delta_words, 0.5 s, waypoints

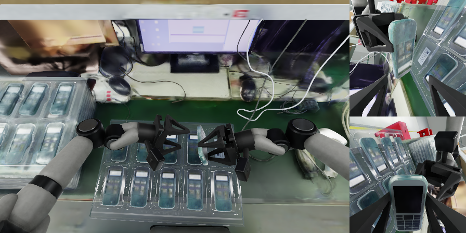R 81 549 190, -92 38 -10, -38 -84 39, 53. L 15 553 229, 92 39 2, -36 85 -39, 65. Camera 700, -1 88 48, 100 1 0

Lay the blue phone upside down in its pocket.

R right 45 down 22 away 18 tipaway 8 ccw 6 tipright 30 close 11 L left 25 down 23 away 21 tipaway 7 cw 11 tipleft 31 open 1
